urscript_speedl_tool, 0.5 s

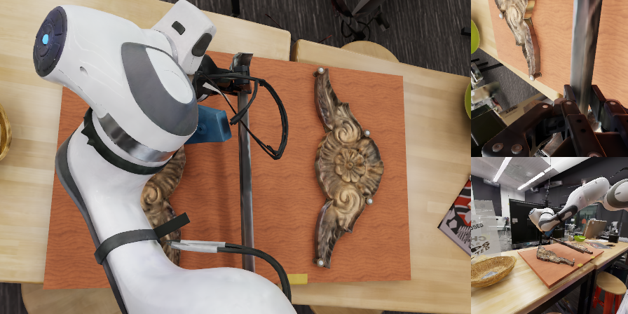R 152 586 204, 73 67 14, -68 73 5, 22. Camera 732, 24 96 13, 97 -24 0

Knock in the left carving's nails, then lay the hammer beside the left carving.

speedl(in_tool([-0.041, 0.030, -0.072, -0.02, -0.06, -0.05]), a=5)
rq_move(255)
